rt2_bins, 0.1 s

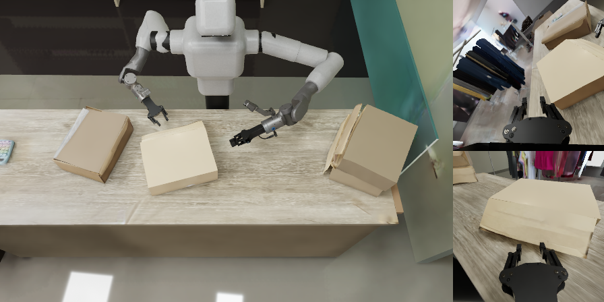R 201 -262 71, 72 62 -32, 66 -75 1, 40. L 429 78 270, 36 -90 -25, -77 -13 -62, 29. Camera 1143 53 1573, -46 0 -89, 0 100 0

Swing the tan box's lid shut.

0 137 131 124 128 128 128 115 128 128 128 128 128 128 151
